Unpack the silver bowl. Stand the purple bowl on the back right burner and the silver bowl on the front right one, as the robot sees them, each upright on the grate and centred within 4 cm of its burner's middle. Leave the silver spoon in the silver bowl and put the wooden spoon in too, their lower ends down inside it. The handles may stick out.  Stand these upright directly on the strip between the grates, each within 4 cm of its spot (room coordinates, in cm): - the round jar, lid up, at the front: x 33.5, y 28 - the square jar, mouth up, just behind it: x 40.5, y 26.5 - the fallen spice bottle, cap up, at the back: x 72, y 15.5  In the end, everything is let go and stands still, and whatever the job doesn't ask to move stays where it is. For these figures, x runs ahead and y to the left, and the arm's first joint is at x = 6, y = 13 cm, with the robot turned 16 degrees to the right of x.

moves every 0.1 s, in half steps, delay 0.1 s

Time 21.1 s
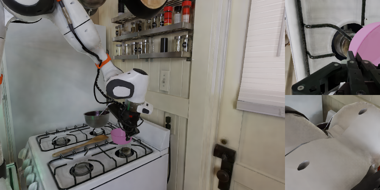C511 R482593445484596523444472578003e412457382

R515526499
R515522499
R515518499
R515518499
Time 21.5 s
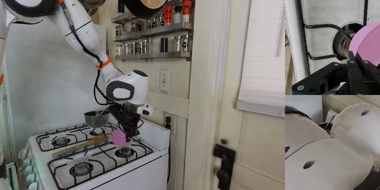C511 R482594445484596523444472578003e413457383

R515518499
R511516499
R508512498
R504506498
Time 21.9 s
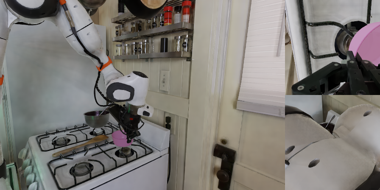C511 R484596445486596523444473579003e414458383

hold
hold
hold
hold
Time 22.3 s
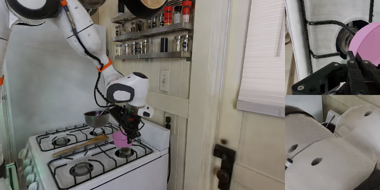C511 R484596445486596523444473579003e415458384

R499498498498500501523
R499498498498500501523
R499498498498500501521
R499498498498500501511
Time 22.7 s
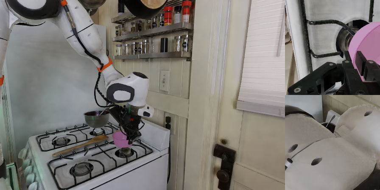C511 R484596445486596523444474579024e415458384

R500488496
R501478493
R503446488
R503416483
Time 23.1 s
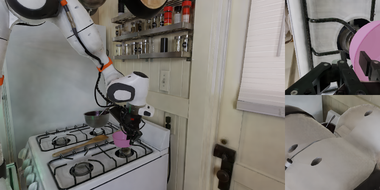C511 R485595445487597522444474578026e413457383

R495376489499500503500
R487350495501496502500
R462356523501486497500
R442372546502478495500
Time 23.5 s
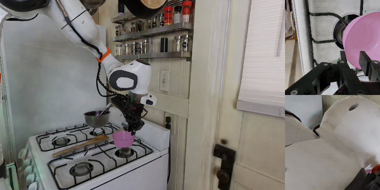C511 R487577446487596523441474577026e406454380

R417412577502466490500
R401446599503458488500
R393474609502452486500
R392490607504448485500
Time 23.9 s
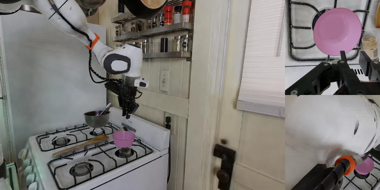C511 R475565460489597522427477565026e398451379

R400496606505446482500
R406498605507446481500
R410498608508446480500
R411498611508446480500
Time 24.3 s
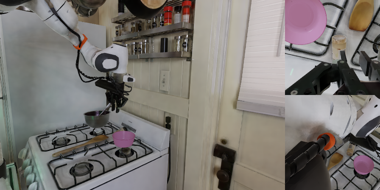C511 R459564478491597522412482543026e394451382

R413500615508446480500
R415500618508446480500
R417500624509446482500
R418500626507446483500
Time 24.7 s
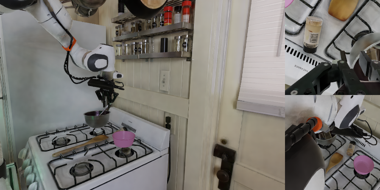C511 R445563495495597523402491518026e393452386

R427500617508450485500
R437502608506454486500
R456502583506464490500
R471504565505472493500
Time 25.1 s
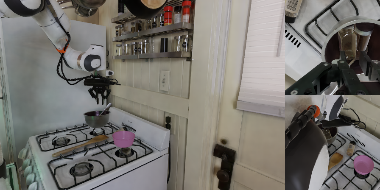C511 R433562510498597524400498496026e394453391

R487504542505482496500
R497504526504488498500
R501502515503492501500
R501502511503494501500
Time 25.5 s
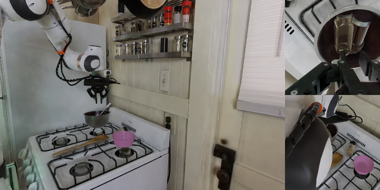C511 R432562514498597525400500491026e396455394

R500502509503494501500
R500502509503494501500
R499502507
R501502506
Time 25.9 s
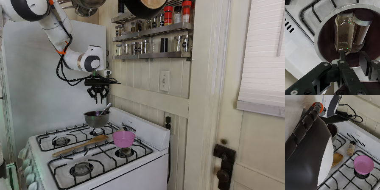C511 R432563514497597525401500489026e396455394

hold
hold
hold
hold
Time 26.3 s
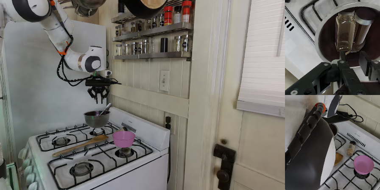C511 R432563515497597526401500488026e397455395

R496498500
hold
hold
hold
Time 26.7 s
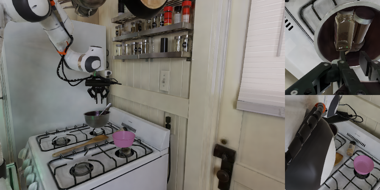C511 R432563515497597526401500488026e397455395

hold
R499510503505500497526
R498522505511500495526
R494554514523498491523
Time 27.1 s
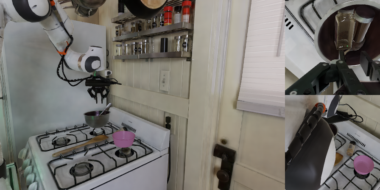C511 R432563516497596528401501488038e397456395

R489582519534496488514
R484606523538496486500
R484618523538496486500
R488610521529496491500
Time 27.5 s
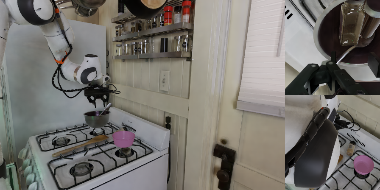C511 R431575521503589546401510488052e400458399

R491598522519496493500
R495576522509496496500
R497558521505498497500
R501540520
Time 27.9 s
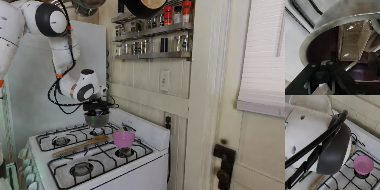C511 R430588523504585553401512489052e406464406

R502530519
R503522516
R502520513
R500516509
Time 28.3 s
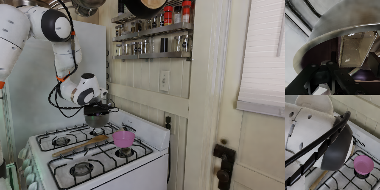C511 R431591525504584554401512489052e408467409

R498514505
R497512504
R498512501498496496500
R498510501
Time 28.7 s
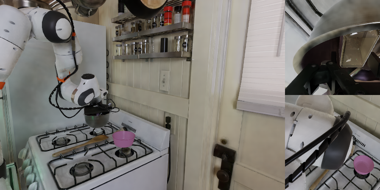C511 R431591526505584554402513488052e408468410

R497510499
R496510497
R494508496
R494508496
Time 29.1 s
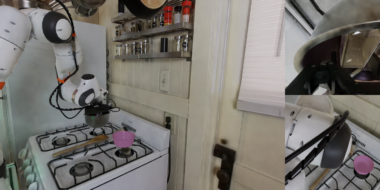C511 R431592526505584555402515487052e408468410

R493508495
R493508495
R493508495
R493508495
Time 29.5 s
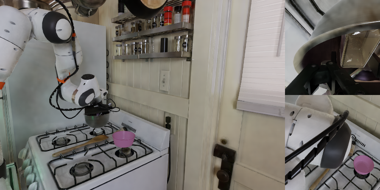C511 R431592526505584554402514488052e408468410

R493508495496500502460
R493506495496500502460
R496506495498500501460
R499504494498500501460
